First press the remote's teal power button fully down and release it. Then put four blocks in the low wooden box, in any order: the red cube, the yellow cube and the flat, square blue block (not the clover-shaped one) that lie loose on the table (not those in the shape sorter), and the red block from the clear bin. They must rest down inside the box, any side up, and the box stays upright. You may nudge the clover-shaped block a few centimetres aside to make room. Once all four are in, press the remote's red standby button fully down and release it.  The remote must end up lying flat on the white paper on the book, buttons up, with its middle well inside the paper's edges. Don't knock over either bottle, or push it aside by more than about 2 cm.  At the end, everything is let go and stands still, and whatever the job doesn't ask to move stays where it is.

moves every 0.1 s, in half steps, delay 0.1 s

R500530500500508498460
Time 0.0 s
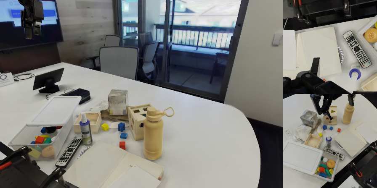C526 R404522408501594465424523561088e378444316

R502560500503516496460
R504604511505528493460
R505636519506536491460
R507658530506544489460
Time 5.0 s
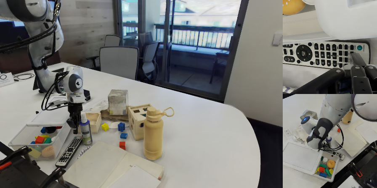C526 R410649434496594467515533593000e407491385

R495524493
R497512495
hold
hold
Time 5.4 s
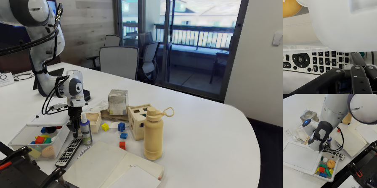C526 R410653433496594467515533593000e407494387

hold
hold
hold
R498498498
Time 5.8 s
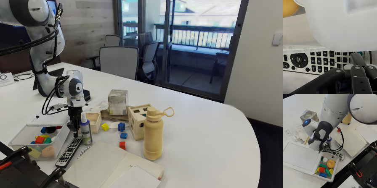C526 R410653434496595468515532593000e407494387

R499498496
R499496496
R500496498
R500494498
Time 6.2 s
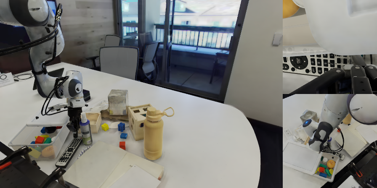C526 R410653434497595468515532594000e407494387

R500494500
R500494500
R500496500
hold
hold
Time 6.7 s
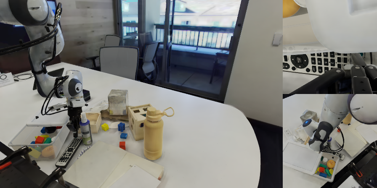C526 R410652434497595469515531594000e407493387

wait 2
R500504502
R497508506
R497510506
R499514506
R499516504
R501520504
R501522504
R501524504
R501526506
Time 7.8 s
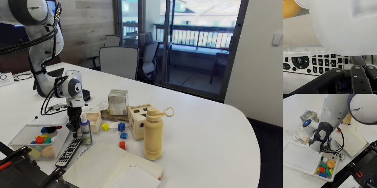C526 R410653433497595468515532594000e407493387

R501526508
R500524510
R500522512
R500520512
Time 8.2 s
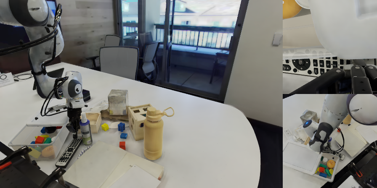C526 R409654432497595468515532593000e407494387

R502520513
R502518513
R501514508
R501514506
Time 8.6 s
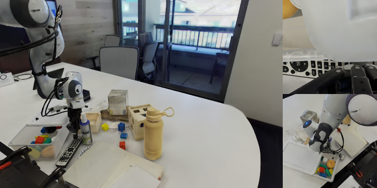C526 R410654434497595468515532594000e407495387

R499514504
R500514502
R500512502
R500512502
R500504500
R500494500
R501490506
R502486511
R503488509
R501488504
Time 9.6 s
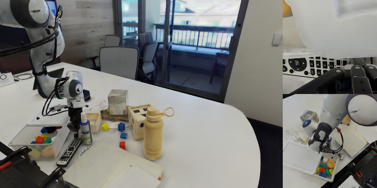C526 R410654435497595469515531594000e407495387

R498490498
R499492496
R497492493
R497492493
R497492493
R497492493
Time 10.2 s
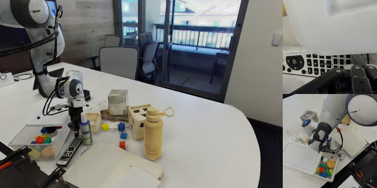C526 R410654436497595470516530594000e407495387

R497492495
R496492497
R496492499
R496492499
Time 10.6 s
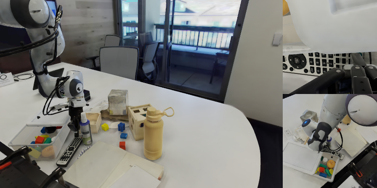C526 R410654435497595468516532594000e407495387

R496494499
R498494500
R498496498
hold
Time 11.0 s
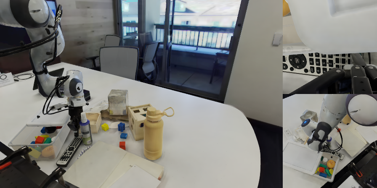C526 R410653436497595468515532594000e407495387

hold
hold
hold
hold
hold
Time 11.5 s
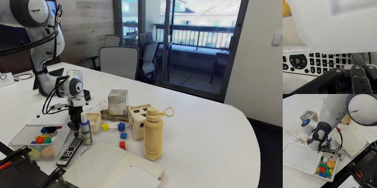C526 R410653436497595468516532593000e407495387

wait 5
R501504504
R499506506
R499508508
R499510508
R501512508
R501514508
R499516508
R499518506
R499520506
R499524504
R499526504
R499528506
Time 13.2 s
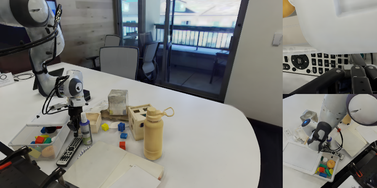C526 R410653435497595468515532593000e407495387

R501526506
R500524510
R502522513
R502520513
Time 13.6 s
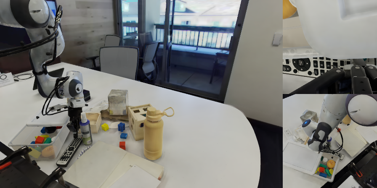C526 R410654434496594467515533593000e407495387

R502520513
R502520513
R502518513
R502516511
R502514511
R503514507
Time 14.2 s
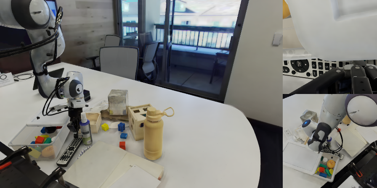C526 R410655435496595468515532593000e407496388

R501514504
R501514504
R501514504
R498494498
R497472491
R494442487
R491412482
R488398467504498499500
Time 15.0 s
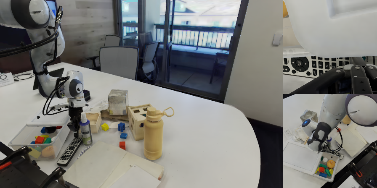C526 R410653436497595469515532594000e407494387

R484394452508496499500
R481418423518492499500
R477444402527488499500
R473458379535486498500
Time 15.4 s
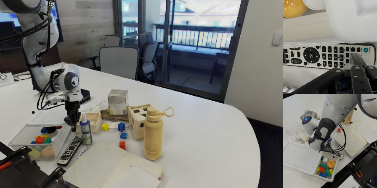C526 R409644435497596473514527595000e405486383

R473460367537482497500
R477460370541482508500
R478458378543484518500
R483474405541486532500
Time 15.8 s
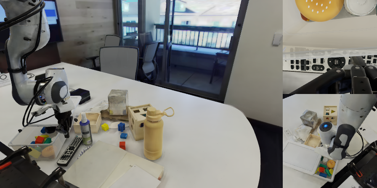C526 R405642420496600496506505600000e407477376

R491482435531488532500
R495500458527490540500
R493504482524492533500
R483524505529490542500
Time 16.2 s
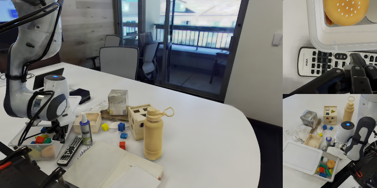C526 R405641410483598509502491600000e422477369

R472538517532488548500
R473536528529490542500
R488544534526494537500
R497548538521494532500
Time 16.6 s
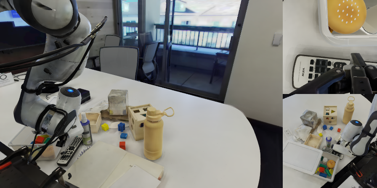C526 R404645410462590522501477597000e448493351

R490546533514492523500
R485544528508494514500
R477538514503494507500
R473532505500492502500
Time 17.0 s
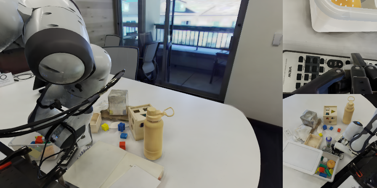C526 R406652413453583529504469595000e460509339

R466522498498492500500
R465520490498494498500
R472520489496494497500
R480518486496496497500
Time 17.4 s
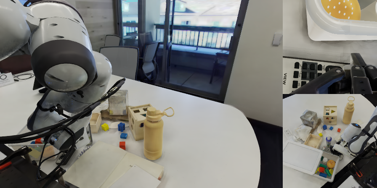C526 R401654415451582529503468595000e460513341

R488516486
R497512485
R501510486
R500508488
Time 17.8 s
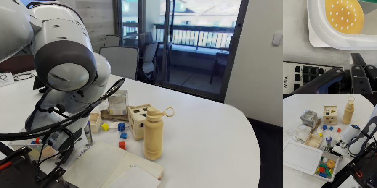C526 R400655415451582529502468595000e460514343

R499504492
R494498499
R494494501
R496494501
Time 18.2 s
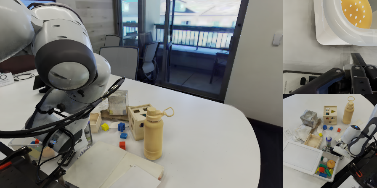C526 R400657413451583527501469595000e459514344

R500494500
R502496498
R505496497
R505496497
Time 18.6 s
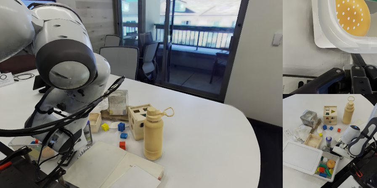C526 R399657414451583527502469595000e459514344

R503496496
R501496496
R499496496
R499498496
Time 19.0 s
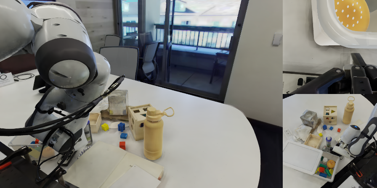C526 R400657414452583527501469595000e459513344

R497498495
R496498497
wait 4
R509500497
R517500495
R528500493
